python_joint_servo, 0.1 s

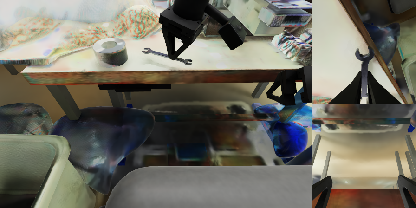R joints 48 77 110 -142 21 -68 -90, 318 -245 -38, 57 1 -82, -2 100 0, 89. L joints -123 40 -84 -116 22 36 -82, 379 26 32, 12 20 -97, -88 48 -1, 8. Torso joints 240. Base. Camera 60 64 214, 68 1 -74, 0 -100 -2
right.servo_j([0.833, 1.341, 1.927, -2.484, 0.364, -1.187, -1.569])
right.gripper.move(0.089)
left.servo_j([-2.145, 0.691, -1.472, -2.028, 0.388, 0.633, -1.435])
left.gripper.move(0.008)
torso.move(0.240)
base.move(0.000, 0.000, 0.000)

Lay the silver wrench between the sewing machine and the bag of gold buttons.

left.servo_j([-2.145, 0.713, -1.467, -2.028, 0.368, 0.547, -1.439])
left.gripper.move(0.000)
